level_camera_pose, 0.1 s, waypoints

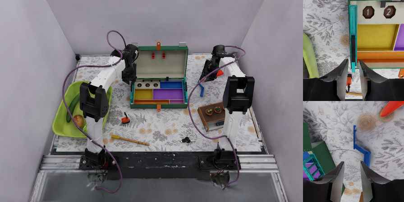R 293 889 689, -17 90 40, 92 29 -26, 27. L -140 829 627, -1 94 34, 100 1 -2, 20. Camera 972, -2 86 52, 100 3 0
R573722422483590540592529474027 L465707407499594534600501498020

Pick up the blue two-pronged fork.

R572728425484590542592529473027 L465707407500594533600501498020
